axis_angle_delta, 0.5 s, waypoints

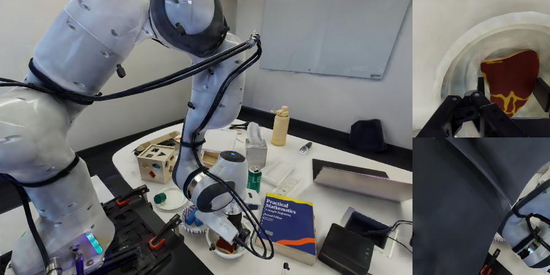R 356 -189 28, 0 0 -100, -3 100 0, 60. Camera -16 -470 649, 63 65 -44, 71 -70 -2

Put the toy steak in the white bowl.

position: 0.0 0.0 0.2; rotation: 0.53 0.56 0.64 0.6; gripper: 7.5
